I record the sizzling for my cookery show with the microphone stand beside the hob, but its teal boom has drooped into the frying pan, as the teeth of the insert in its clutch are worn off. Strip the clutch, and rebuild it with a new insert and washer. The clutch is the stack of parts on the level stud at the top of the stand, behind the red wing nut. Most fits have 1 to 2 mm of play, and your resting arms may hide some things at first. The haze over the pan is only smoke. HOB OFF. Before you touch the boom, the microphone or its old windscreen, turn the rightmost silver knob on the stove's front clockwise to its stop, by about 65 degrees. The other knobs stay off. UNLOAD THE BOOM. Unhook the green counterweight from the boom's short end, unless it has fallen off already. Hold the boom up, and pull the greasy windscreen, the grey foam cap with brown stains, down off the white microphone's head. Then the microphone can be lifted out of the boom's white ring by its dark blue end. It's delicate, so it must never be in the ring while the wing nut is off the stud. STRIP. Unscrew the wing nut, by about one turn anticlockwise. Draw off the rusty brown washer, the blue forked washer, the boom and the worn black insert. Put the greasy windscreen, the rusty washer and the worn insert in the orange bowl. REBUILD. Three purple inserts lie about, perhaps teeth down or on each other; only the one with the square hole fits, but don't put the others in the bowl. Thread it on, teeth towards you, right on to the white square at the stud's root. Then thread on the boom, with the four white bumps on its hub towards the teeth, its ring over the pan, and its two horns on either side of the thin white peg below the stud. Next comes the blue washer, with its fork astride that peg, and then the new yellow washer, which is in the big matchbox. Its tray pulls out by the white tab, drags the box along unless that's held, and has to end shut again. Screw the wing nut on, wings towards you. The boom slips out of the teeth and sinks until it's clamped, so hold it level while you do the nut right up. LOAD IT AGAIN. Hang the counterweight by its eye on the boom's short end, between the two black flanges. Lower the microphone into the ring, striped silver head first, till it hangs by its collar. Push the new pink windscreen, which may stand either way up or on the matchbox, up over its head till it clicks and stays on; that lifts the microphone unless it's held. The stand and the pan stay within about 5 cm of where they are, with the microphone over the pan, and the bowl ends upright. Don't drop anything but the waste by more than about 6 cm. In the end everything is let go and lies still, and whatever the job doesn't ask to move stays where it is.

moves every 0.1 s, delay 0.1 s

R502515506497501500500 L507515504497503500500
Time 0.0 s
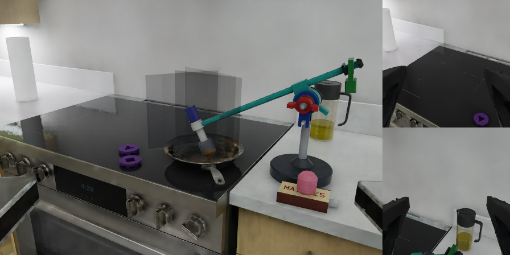C519 R577477405504492600600497495078 L424483403494501600600503506079

R503529511494503501500 L514529508494505499500
R506550518490506502487 L524552511489509499500
R506562522488508503487 L530563512487511499500
R506570523486511503478 L533571511486511500492
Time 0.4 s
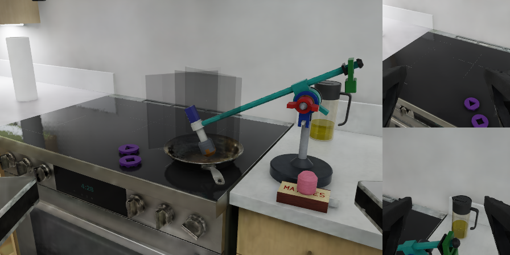C519 R578491410510502599599497490067 L431499406504512599600502496079

R504573522484514502484 L534571511486511500492
R501571520484516501485 L534571510486510500488
R500567519485517500492 L534571509486510500492
R499556517487516500500 L535571508487510500489
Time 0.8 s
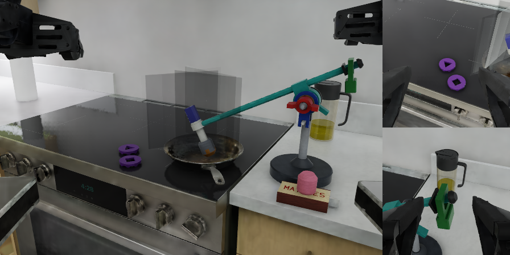C519 R579518418527523594596494474045 L443525410517531594598500482065

R498548515489515499500 L535569508488509500492
R497536511492512499500 L536566510489509499489
R497529509494510499500 L537566510490509499492
R499514505497506499500 L535566509491508499489
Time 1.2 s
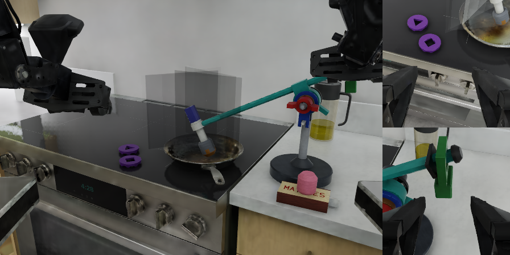C519 R578534422542534584591488460045 L456552412527546584596496472052

R499503503 L535566508492508499492
R500496502 L536565507493508499500
R499495502 L537566507493508498500
R498495502 L536566506494507498500
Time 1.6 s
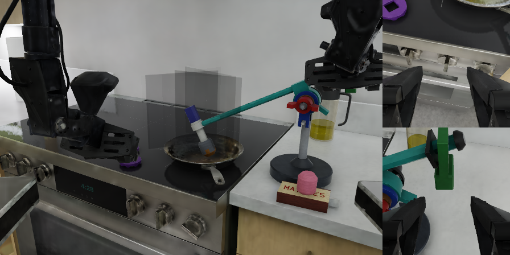C519 R578536422544535582590486458045 L468578414535556575592492463045

R498495502 L536566506494507498500
R498496501 L535564506495507498500
R499496501 L536563507495507497500
R500497501 L532554507496506497500
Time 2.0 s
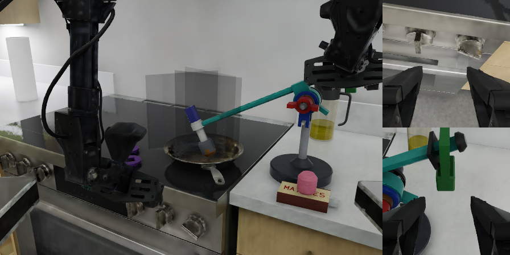C519 R578535422544535583590486458045 L480604415542562567589487456045

R500498501 L529548506497506498500
R500498501 L523536505498504499500
L519527505498503499500
L512511507
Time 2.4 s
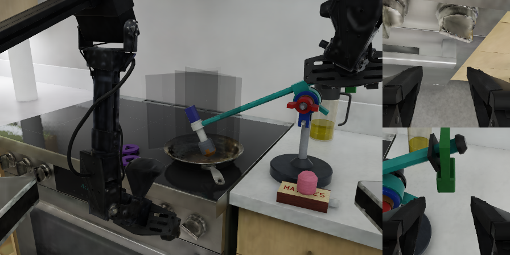C519 R578535422544534583590487458045 L488621414546565560586484452045

L507500507
L504494507
L503493506
L504491507
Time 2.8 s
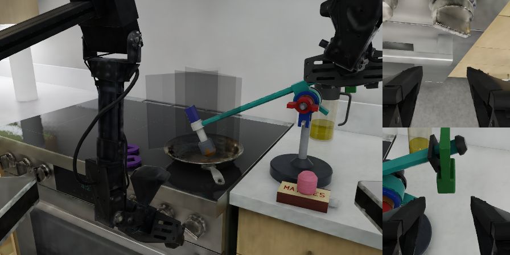C519 R578535422544534583590487458045 L489623414547565560586483451045

L503492506
L503493506
L502493506
L502495504
L501497503
hold
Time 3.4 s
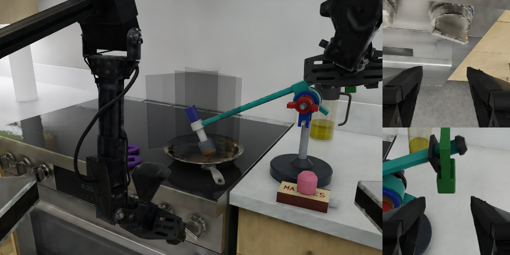C519 R578535422544534583590487458045 L489621416547564560586483451045

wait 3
L504501508
L509502517499501501500
L511502522498501501500
L510502523
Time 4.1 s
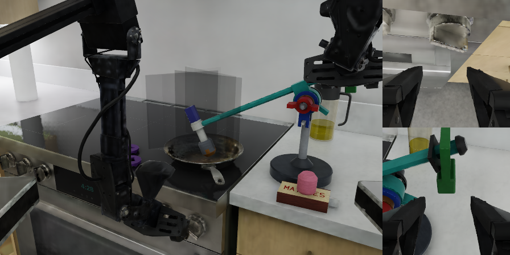C519 R578535422544534583590487458045 L492622420548565559585483450045

L508502522498500501500
L507504518
L503507512496501503500
L501511506494501505500
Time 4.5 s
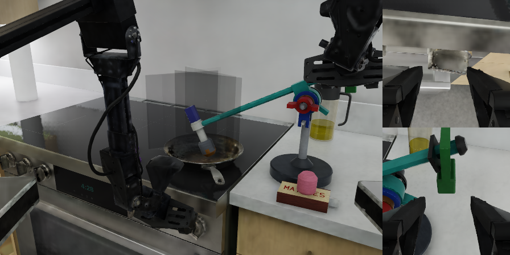C519 R578535422544534583590487458045 L496623425547567557585482450045

L498513503492501506500
L498513502491501505500
L501507500496500502500
L503501498502500500500
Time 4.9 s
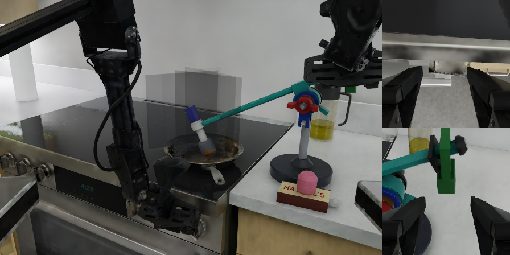C519 R578535422544534583590487458045 L496626426544574550585482450045

L506497496505499498500
L508496492505499497500
L508496489504500498500
L508497488504500498500
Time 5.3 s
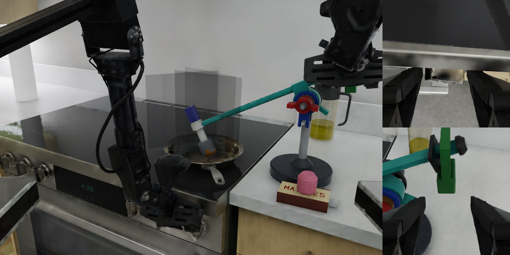C519 R578535422544534583590487458045 L498623426546569556586482452045

L506496489505500498500
L506494489506500497500
L508494488506501497500
L508494489505502498500
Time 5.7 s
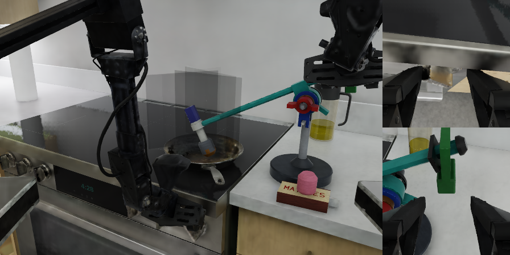C519 R578535422544534583590487458045 L499620426547563562586482453045

L509499487503502499500
L511500487
L513502486
L515502486
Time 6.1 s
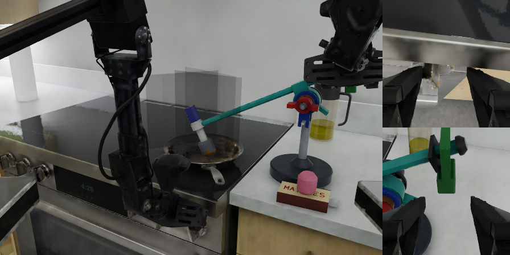C519 R578535422544534583590487458045 L501619425547560564587482453044

L513502487500503501500
L512502488500504501500
L510503488499504501500
L511502489500504501500
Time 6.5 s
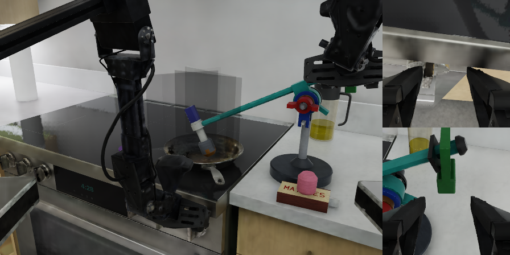C519 R578535422544534583590487458045 L501619424546560565587482454044

L502501491500504500500
L494502492499504501500
L482501486499504501500
L471499481
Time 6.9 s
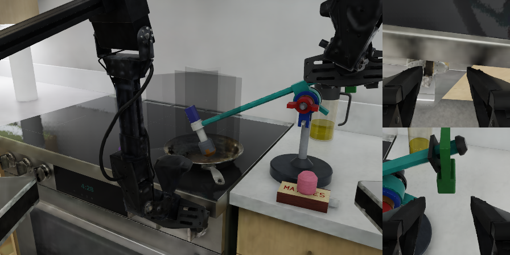C519 R578535422544534583590487458045 L500619422549561563585483451045

L466498483
L465496488
L475497494
L486499497
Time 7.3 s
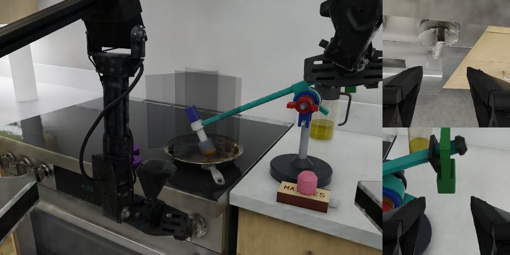C519 R578535422544534583590487458045 L492618416549561562585482450045

L492500499
L493500500
L493500501
L493500501
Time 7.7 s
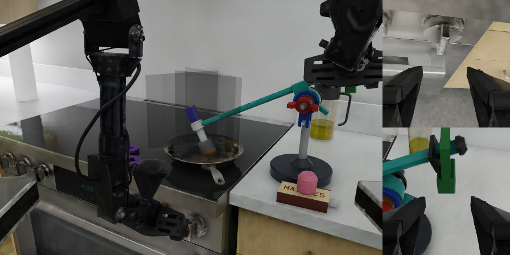C519 R578535422544534583590487458045 L491618416549561562585482450045

L494500501
L495500501
L497501500
L499500501
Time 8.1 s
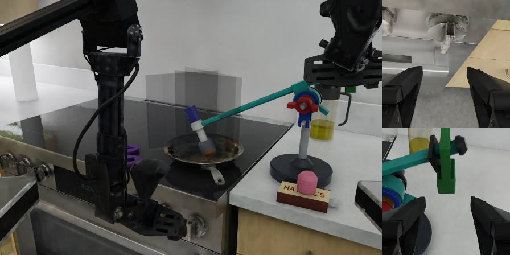C519 R578535422544534583590487458045 L490618416549561563585483451045

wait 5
R503504508
R507508516499500499500
R510509519
R510509520
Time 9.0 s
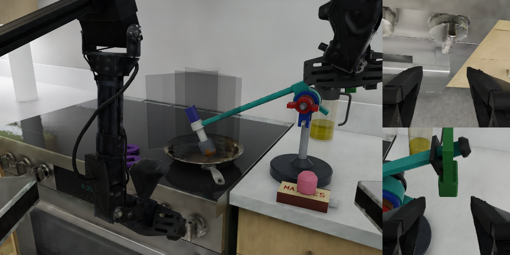C519 R579536426544534583590485459045 L490618416548561563585483451045

R509508518
R508507516
R505504511
R503502506
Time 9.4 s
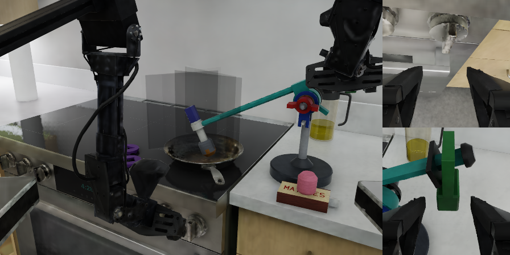C519 R582539431544534583590485459045 L490618416548561563585483451045

R500500503
R499500502
hold
hold
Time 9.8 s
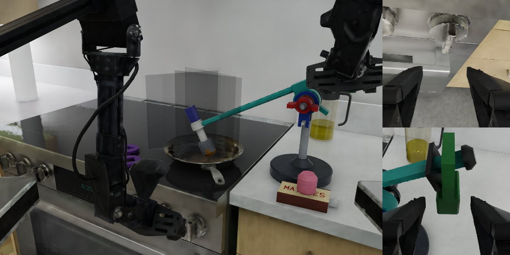C519 R582539432544534583590485459045 L490618416548561563585483451045

R500500500500501501465
R501500501500501501465
R500500500500500500478
R499499500500500500488
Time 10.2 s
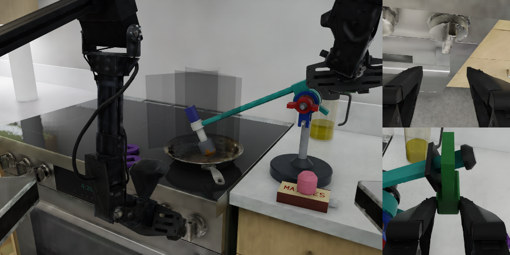C519 R582539432544535583590486458022 L490618416548561563585483451045

R499498501501500500488
R499499500500500500488
R503498498496500491490
R507497497492500482490
R508496497491500478490
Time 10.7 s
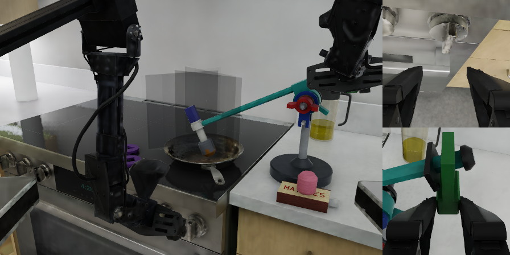C519 R584539431548534581588475459022 L490618416548561563585483451045

R506497496491500478490
R504497497494500486490
R502498498497500492490
R501497499499500497490
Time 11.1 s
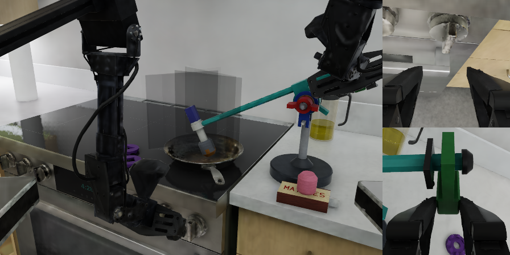C519 R586538430554530578581455462022 L490618416548561563585483451045

R500498499
hold
R499498500
hold
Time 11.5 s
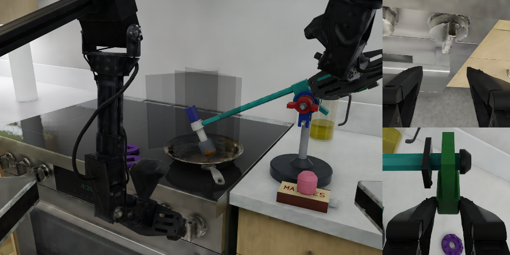C519 R586537430555530578580454462022 L490618416548561563585483451045

R499498500
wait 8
R499498499
R500497498
R501498498
R502499498
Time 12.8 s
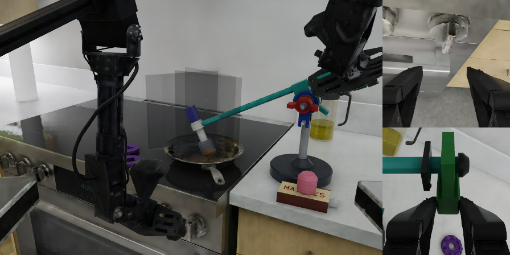C519 R586536430554530579580454462022 L490618416548561563585483451045

R503500499
R503499500
R504500500
R505499499
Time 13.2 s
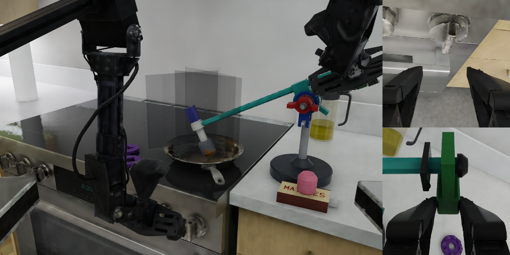C519 R586536430554530579580454463022 L490618416548561563585483451045

R504500498
R505500496
R505499496
R506499496
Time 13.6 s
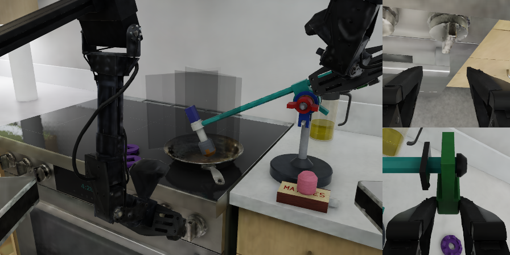C519 R586536429553530579581454463022 L490618416548561563585483451045

R506499498
R507499500
R507499500
R508499500
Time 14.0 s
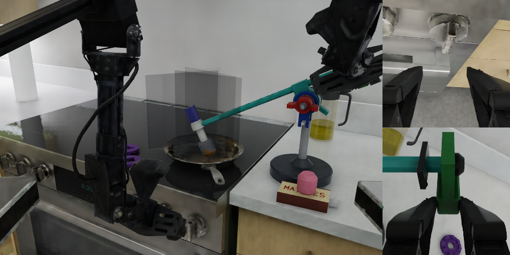C519 R586536429553530579581454464022 L490618416548561563585483451045

R510498499
R511498497
R513496496
R515495495
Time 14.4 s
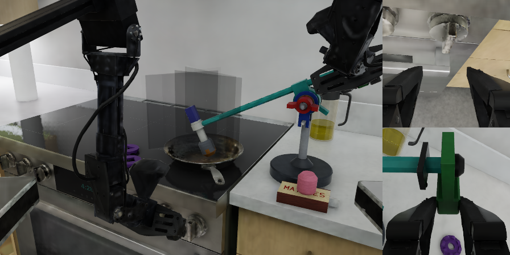C519 R586535429552531580581453465022 L490618416548561563585483451045

R516494495
R519494494501504500490
R500500500500500500490
R500500500
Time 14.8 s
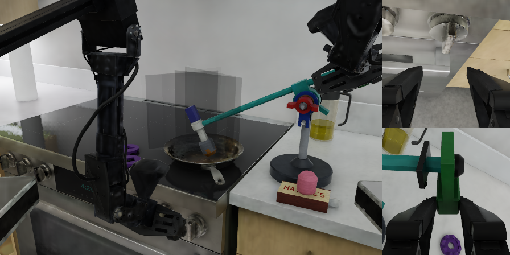C519 R586535428550532581582453468022 L490618416548561563585483451045

hold
R503499500
R503499500
R503500500
R503502502502503500490
R502503504503504500490
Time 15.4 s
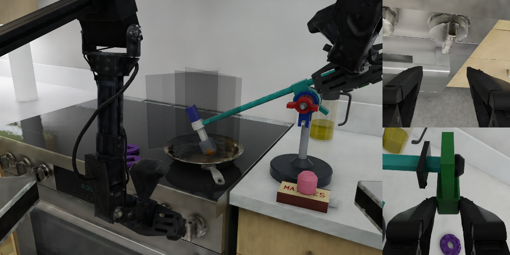C519 R586535428550531581582453467022 L490618416548561563585483451045

R501506505503506500490
R500508505503506500490
R500506503502504500490
R500504502
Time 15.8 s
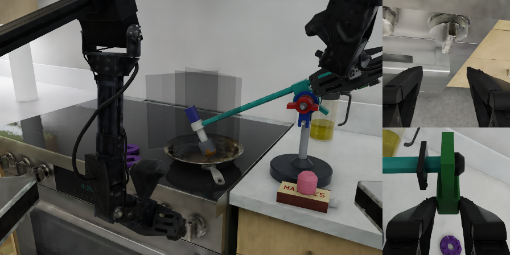C519 R586536429556528578579454460022 L490618416548561563585483451045

R499504501
R499504501
R499503502
R499503501
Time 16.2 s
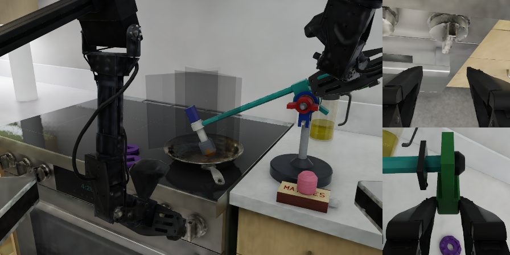C519 R587536429556528578579454459022 L490618416548561563585483451045

R498503501
hold
hold
hold
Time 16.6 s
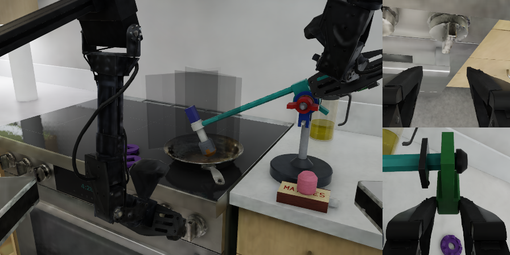C519 R586537430556528578579454460022 L490618416548561563585483451045

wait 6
R501499500
R500497500499498499490
R501496500
R503495499
R506496498
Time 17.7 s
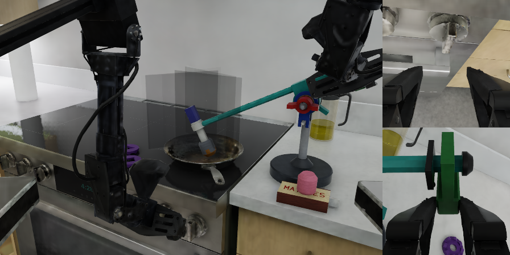C519 R585537430554528579580454462022 L490618416548561563585483451045

R506496498
R507497497
R508496497
R507497495
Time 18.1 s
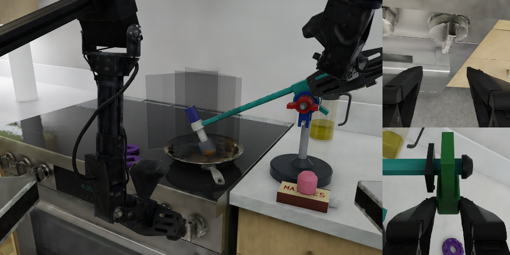C519 R586536431554528579580454462022 L490618416548561563585483451045

R506496493
R506497493
R505496494
R506497495
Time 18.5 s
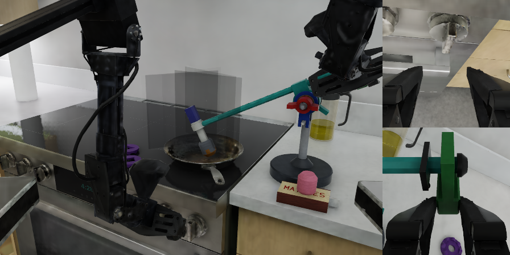C519 R586536430554528579580453462022 L490618416548561563585483451045

R507496497
R507496498
R508497498
R509496496
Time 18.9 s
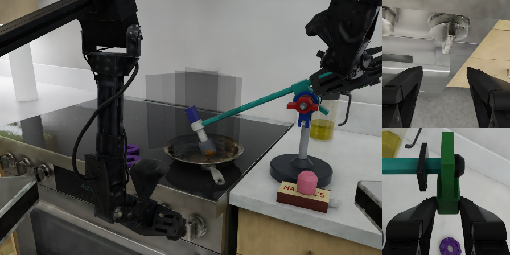C519 R587536430554528579580453462022 L490618416548561563585483451045

R509495495
R510494494
R511495493
R511495493
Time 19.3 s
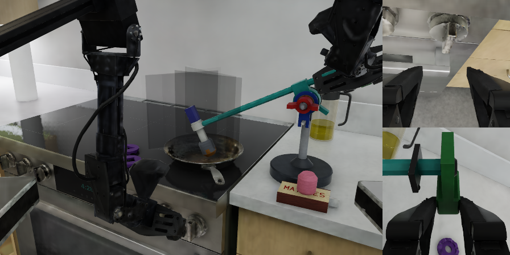C519 R588535429554528579580454462022 L490618416548561563585483451045

R511495493
R511494494
R510495494
R508496495
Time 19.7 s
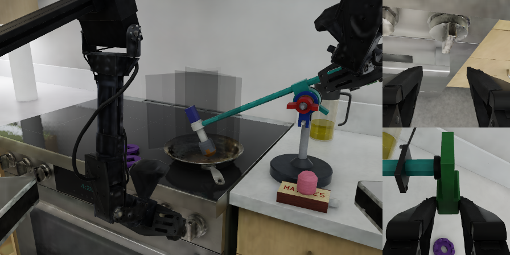C519 R590533428554528579580454462022 L490618416548561563585483451045

R506499496
R505499496
R505499496
R506499496
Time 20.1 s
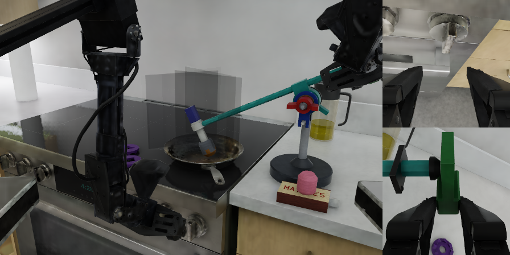C519 R591533428554528579580454462022 L490618416548561563585483451044

R504498498
R502500498
R501500499
hold
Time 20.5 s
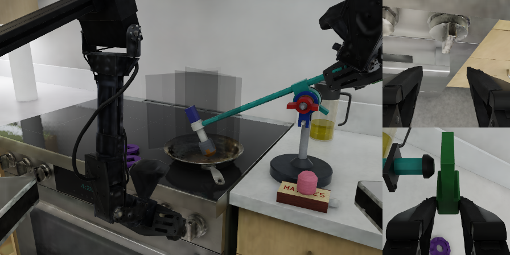C519 R592533427555528579580453461022 L490618416548561563585483451044

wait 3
R505502499500499501490 L496483503501503498500
R512503497501499502490 L492467505502506498500
R518521497502495508490 L487443514505509496500
R520539499502491513490 L484428520506511494500
R514562503500486515490 L488427533508515493508
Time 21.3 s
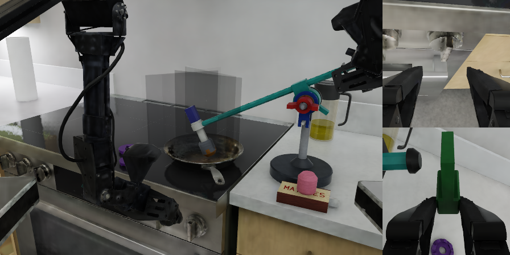C519 R597538427548530583586463464022 L487603419557557559579481441044

R505574507499483515490 L493432545509517493508
R497578509500480515490 L501445556510518494510
R495577511502479516490 L507453568511519493506
R495572509503480516490 L511460573513519493500
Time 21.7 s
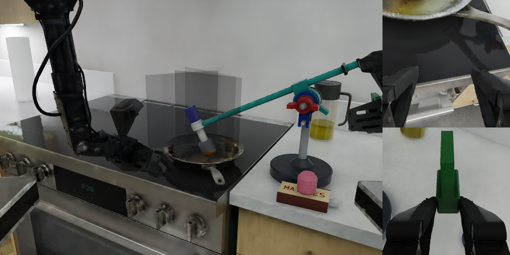C519 R598564430522537590597481484022 L487584435574546549563479425056

R496566508504482516490 L512463576514519493500
R496555506504485513490 L509473568513516494500
R496546504504488511490 L509477559512514495500
R497534502502493507490 L506480549510511496500
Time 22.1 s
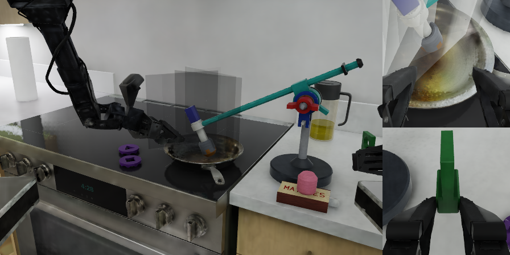C519 R598585432499536593600498502022 L491575458586533538544486411056

R498525500501496503490 L505481541509509496500
R498520501 L501486527506505498500
R498519500 L498488516505501499500
R500513499 L497491510503499499500
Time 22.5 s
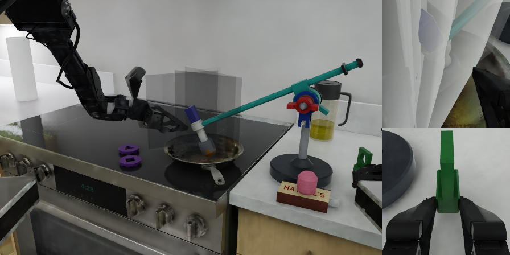C519 R597593432494535593600501505022 L493572466590528532536490407056

R500506499 L497492509
R501502500 L497491509
L498491508
L497492507
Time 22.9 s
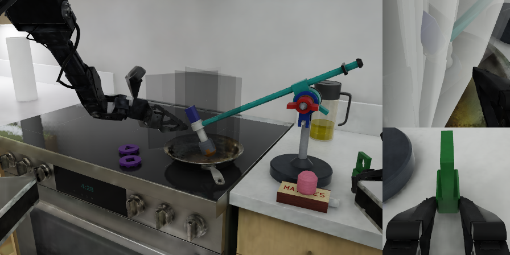C519 R597594432494535594600501506022 L493572467590528533536490407056

L498493505
L498496504
L500496502
L501496501
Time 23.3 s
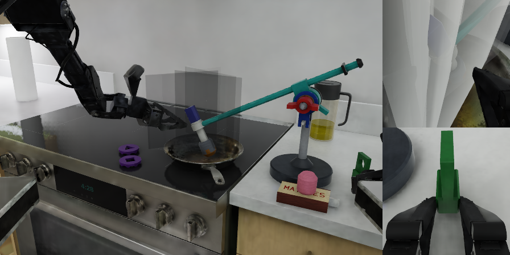C519 R597594432494535593600501506022 L492571468590527534537491408056

hold
L500498501
L500498501
hold
L500498500
hold
hold
L501498500
hold
L501498500
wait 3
